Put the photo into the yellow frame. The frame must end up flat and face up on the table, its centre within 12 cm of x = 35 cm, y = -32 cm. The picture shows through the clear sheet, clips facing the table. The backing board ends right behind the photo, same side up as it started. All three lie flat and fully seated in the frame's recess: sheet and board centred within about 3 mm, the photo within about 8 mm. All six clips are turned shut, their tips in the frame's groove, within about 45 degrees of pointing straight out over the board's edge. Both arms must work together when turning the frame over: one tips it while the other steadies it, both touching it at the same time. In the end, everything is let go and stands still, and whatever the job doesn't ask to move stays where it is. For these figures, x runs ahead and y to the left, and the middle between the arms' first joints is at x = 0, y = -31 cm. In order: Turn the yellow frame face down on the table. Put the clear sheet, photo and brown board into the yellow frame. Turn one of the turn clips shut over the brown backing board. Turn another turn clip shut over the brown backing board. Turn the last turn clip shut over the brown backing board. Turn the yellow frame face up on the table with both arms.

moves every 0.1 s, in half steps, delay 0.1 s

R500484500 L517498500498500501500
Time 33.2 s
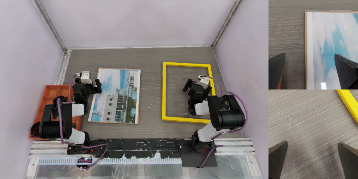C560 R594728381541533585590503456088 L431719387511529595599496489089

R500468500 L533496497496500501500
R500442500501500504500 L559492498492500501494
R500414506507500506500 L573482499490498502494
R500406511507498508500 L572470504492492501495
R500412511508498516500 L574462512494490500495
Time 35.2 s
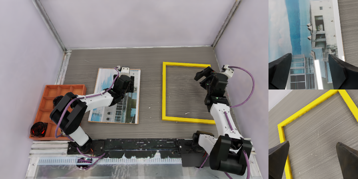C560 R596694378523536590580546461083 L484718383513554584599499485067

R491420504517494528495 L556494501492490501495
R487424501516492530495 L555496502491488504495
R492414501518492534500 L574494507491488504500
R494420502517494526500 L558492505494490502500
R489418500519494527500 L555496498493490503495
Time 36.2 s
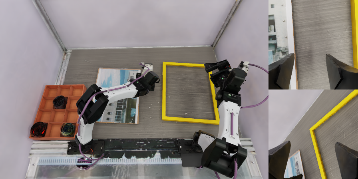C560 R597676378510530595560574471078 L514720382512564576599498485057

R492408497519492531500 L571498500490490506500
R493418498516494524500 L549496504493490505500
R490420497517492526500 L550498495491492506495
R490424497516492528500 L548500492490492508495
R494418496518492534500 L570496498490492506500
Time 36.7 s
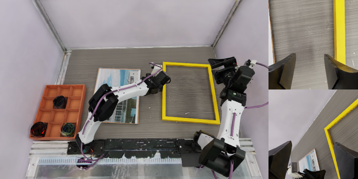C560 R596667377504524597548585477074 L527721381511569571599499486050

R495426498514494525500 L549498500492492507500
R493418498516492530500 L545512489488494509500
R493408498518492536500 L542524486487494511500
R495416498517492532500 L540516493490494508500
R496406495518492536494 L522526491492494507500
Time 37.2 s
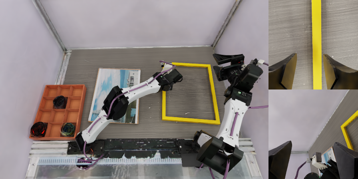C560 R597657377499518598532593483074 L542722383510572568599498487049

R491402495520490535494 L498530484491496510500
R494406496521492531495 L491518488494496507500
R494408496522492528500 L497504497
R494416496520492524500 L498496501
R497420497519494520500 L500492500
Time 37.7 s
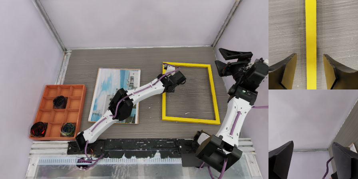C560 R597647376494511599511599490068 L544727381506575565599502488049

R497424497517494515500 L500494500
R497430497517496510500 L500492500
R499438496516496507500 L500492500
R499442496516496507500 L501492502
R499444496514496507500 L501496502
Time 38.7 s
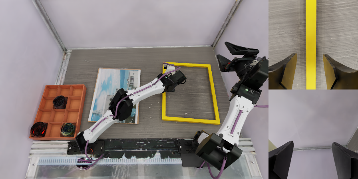C560 R597638376490504599494600496068 L544726381506576565599501489049

R499462496511498496500
R499464496511500496500
R499466496510500494500
R499478496507500495500
R499488498
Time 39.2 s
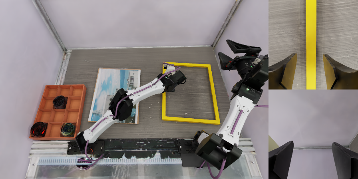C560 R597634376490500599495600500068 L544726381506576565599501489049

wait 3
R500504500
L502506493
L502512484
L500526485
L498536490
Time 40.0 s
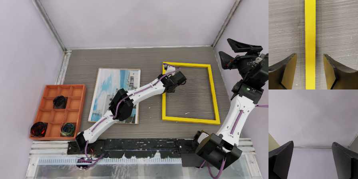C560 R597633376490499599496600501068 L544728379506576565599502489049

L502526499
L504514509506498493500
L506504510508498493500
L504498511506498493500
L502496510506498493500
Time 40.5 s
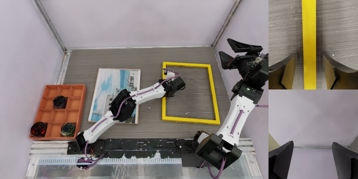C560 R597633376490499599496600501068 L544736378505576564599504488049

L498502505
L495508504
L492514501
L491518499
L488518498
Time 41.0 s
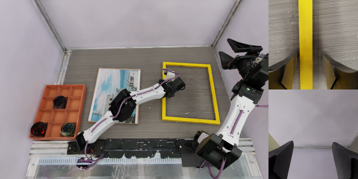C560 R597633376490499599496600501068 L545736379507574567599500489048

L488518496
L485518495495500504460
L486518493493500505460
L486518493493500505463
L488518492493500505482
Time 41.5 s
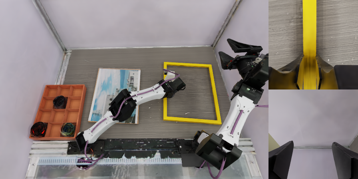C560 R597633376490499599496600500068 L546736379507573568599500489020

L487518490493500505481
L488518492493500505481
L488516492493500505490
L488516492493500505490
L490516491493500505490
L490516491493500505490
L490516491493500505490
L490516491493500505490
L490516491495500504490
L491514493494500502490
L491508493495500498490
L488502492493500492490
L485488495491500478490
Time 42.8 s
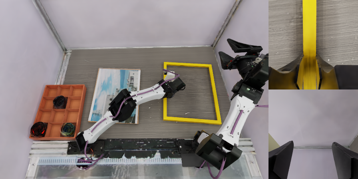C560 R597633376490499599496600500068 L545736379508573568599499489020

L487472501490500463490
L488456509488502449490
L497440520490502437490
L507428529492504430490
L517414536496506424490
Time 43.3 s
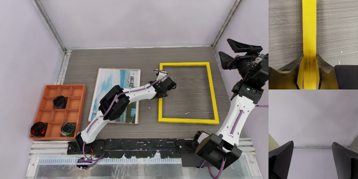C560 R597633376490499599496600500068 L537736377518576563598485489020

L523402541498508419490
L527390545499510416490
L530380548503512415490
L536368552507512413490
L544370547514510428490
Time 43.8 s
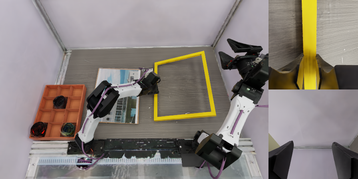C560 R597633376490499599496600500068 L530735379541574553589456493020

L544362547514512428490
L550368540519510439490
L544362541516512431490
L543362539517510440490
L544366534520508447490
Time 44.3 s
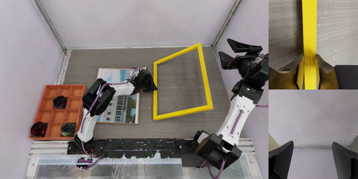C560 R597633376490499599496600500068 L529734382557567548578438495020

L539360538518508441490
L541364533522508446490
L539364534521508451490
L533360539520508442490
L536362537522508446490
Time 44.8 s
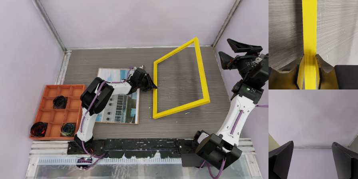C560 R597633376490499599496600500068 L529732384565561545569428497020

R489502504501496502500 L531358539519508434490
R489502504 L533362539522506442490
R479502506501492504500 L531360539521508434490
R452502515505484507495 L531362541522506431490
R425502523506476510495 L533364539522506427490
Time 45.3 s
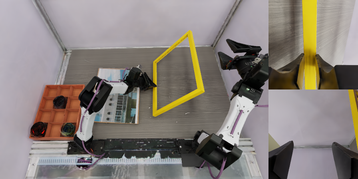C560 R595634376488500599495600500068 L528728385575552542556417503020

R423502524509474512500 L530374538523506433490
R426496525509476512500 L529386529524506441490
R432496529511478513500 L527388526525506449490
R425496534510478515500 L525386525529506454490
R430502536508478516500 L523388525531506460490
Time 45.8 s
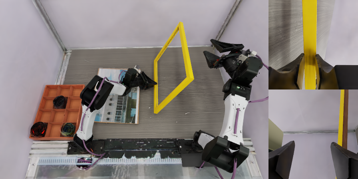C560 R579635379469495595490599501064 L529726387583537542537408509020

R444498533508484514500 L520392524534506465490
R457494528509488512500 L518398523533504470490
R467492524508492510500 L516402524533504474490
R471492520507494508500 L515406522531504475490
R480496519506496509500 L515410522532504477490
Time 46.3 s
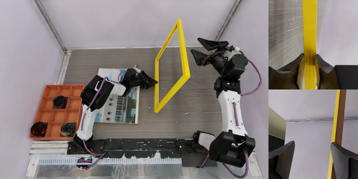C560 R567636383457491590484599502064 L530723387585532541531405508020

R483498517505496507500 L513416523528502478490
R486500519503498507500 L513424521527502481490
R486500519503498507500 L512434519522500485490
R485500517503498507500 L510446515519500488490
R485502517502498506500 L506464509512498493490
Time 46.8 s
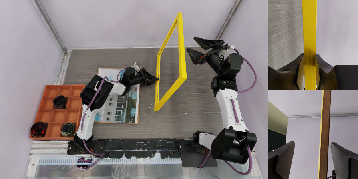C560 R563636385453488587481598504064 L531716389588522542524403500020

R493502516 L501480504507498497490
R497502514 L500490500
R501500513 L500496500
R503500512
R503500512
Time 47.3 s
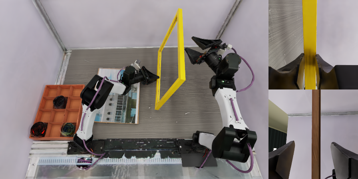C560 R561636385451487586481598504064 L532713390589517543521402496020

R503500512
R502502510
R500500506
hold
L499506498
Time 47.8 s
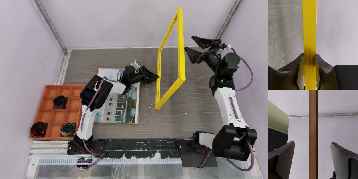C560 R561636387453486587479598504064 L532711391589516543520402495020

L499510498
L499510498
L499510496
L499508498
L499506498
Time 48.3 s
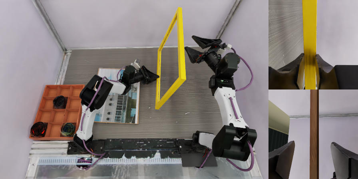C560 R561636387453486587479598505064 L532712391588517543521402495020

L499506498
L499504498
L499504498
hold
L499504498
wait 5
R486500503500492500495
R472498507503484501495
R465498510504478500494
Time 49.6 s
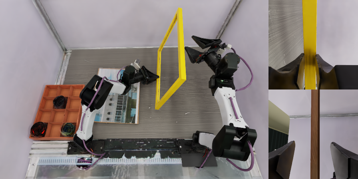C560 R561637387452486587479598504061 L532712390588518543521402496020

R462490508506476500500
R468478502510480498500
R476464493514484499500
R479456491516486498500
R479456491516486498500
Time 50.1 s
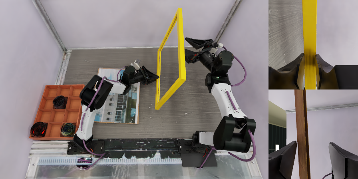C560 R556641390444488582478597499057 L532712390588518543522402496020

R477458496514486499500
R475462497514486499500
R480464497513488499500
R487466494512490497500
R493466494512494497500
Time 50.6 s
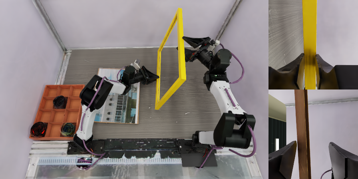C560 R552640390439486578478597500057 L532712390588518543522402496020

R495464493512494497460
R497466493510496498460
R498468494510496498460
R496488495504496499480 L503494503
R497490497504498499482 L503494501
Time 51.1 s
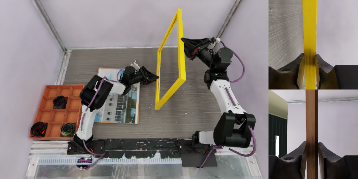C560 R552637390438483576478597503020 L531713390588518544522403496020

R499490496504498499482 L503494501
R499492496504498499482 L501496502
R499492496 L501496502
R499494498
R501494497
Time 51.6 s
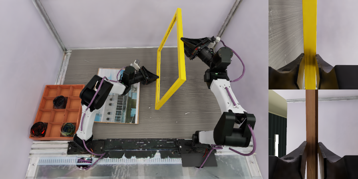C560 R552636390437483576478598504019 L531712391588517544522402495020

R501494497
R501496497
R501496497
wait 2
R483494505498500494490 L502500499497502493490
R465492510495500487490 L502502499495502487490
R438490518493502477490 L501504497490502476490
R418498526488502470490 L500512496487502468490
R426516530484504472490 L502526493484504472490
R429534537480506471490 L502538488480506471490
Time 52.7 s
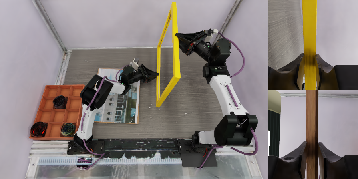C560 R543629390433488573489599507019 L531707393589506546511401493020

R431540538476508471490 L502542484478506472490
R449536529480508478490 L502536484480506478540
R469532519485506484490 L501530487486504486540
R491530510489506494490 L501528487489504494537
R505522513494508496490 L499536492491500499505
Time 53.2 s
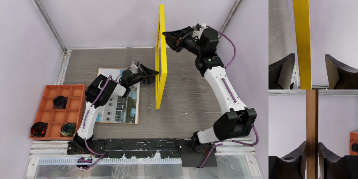C560 R531632394431503573501600498019 L531707392590495543495400499057

R508512514500510496490 L500544496489498504500
R508510514500510496490 L499546496489498504500
R507510512500508496490 L499546496491498506500
R504508509501506497490 L484544491491498506505
R501504504 L468538485493498505505
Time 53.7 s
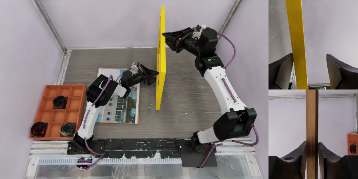C560 R532633395434505575503600496019 L532709391590494543494400500060

R497502499500500494490 L441528476495498509511
R497504497497500486490 L422520471497500510508
R496502495496500484490 L420502478499498509505
R494504490496500474490 L412478490507500517500
R492508484495500465490 L412462494513504527500
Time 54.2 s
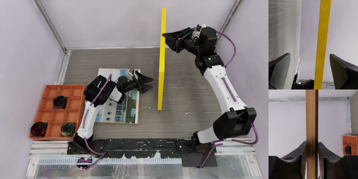C560 R532635396436510576509599494019 L522720386590505543501401510072

R492510484494500468490 L431464493514506525500
R491530482492500462490 L424486493508506536491
R491550478489502457490 L418514489499508546491
R493548481490502463490 L432532482494508543493
R490560476490500459490 L422530482492508546493
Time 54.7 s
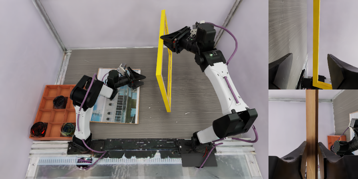C560 R530638393441525577529595491019 L509713387589514543515401503063

R490568474491500456490 L414532478492510550494
R494552479494500464490 L430534476491510542495
R491562478493498462490 L425524480492508544493
R493568477493498462490 L424514483495510543494
R494566481494498464490 L433506483497510540500
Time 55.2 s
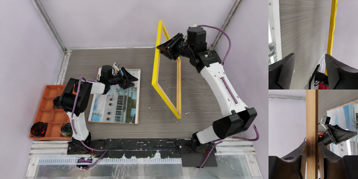C560 R528649389448542574550585486019 L496717386584537540538408505053

R491580478494496464490 L424500487498508539494
R495596476493494460490 L422502483497508542494
R495610476490494459490 L420508482495508543495
R496612474492494458490 L416508484496506545493
R497608475495494459490 L415506482496506545493
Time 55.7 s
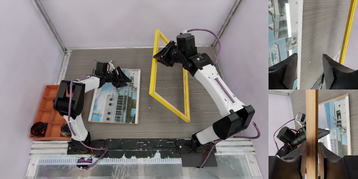C560 R525662386456554572567573486019 L485719386576554536556418504045

R497612477495494459490 L415506480496506545495
R501578487499496470490 L434500481496506534500
R502574493502496471490 L432498480496506534494
R501578497503496471490 L429496479497506536494
R498594494502496467490 L420494482497506540495
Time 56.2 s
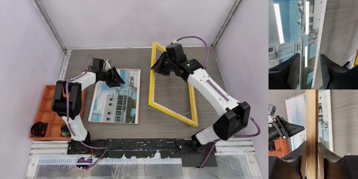C560 R523677381465565568580558487019 L475721386565568534572430504036

R500580494500496472490 L433490483497506531500
R502582495500496472490 L431490482496506534494
R505582496502496471490 L427494479497506536494
R504596494504496466490 L418494479495506541495
R504580494502496471490 L432492480495504532500
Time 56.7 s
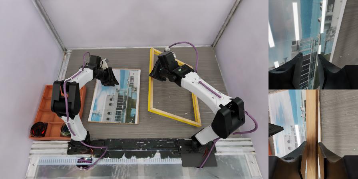C560 R521691379472569566588546489019 L465722386552579532583444502028

R507586495501498470490 L429492479495504532494
R511584500503498471490 L426494476494506535494
R511596500504498466490 L416494477494506539495
R512582497502498471490 L430488480495504532500
R514586497501500470490 L427490479494504535494
